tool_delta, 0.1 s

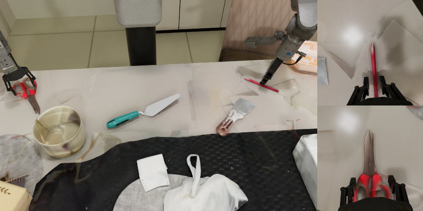R -510 718 673, 20 94 -27, -80 0 -60, 64. L 394 737 719, -15 98 9, 54 0 84, 23. Camera 771, -1 78 63, 100 1 0

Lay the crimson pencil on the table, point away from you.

R500500500500500500499 L500502507500500500499
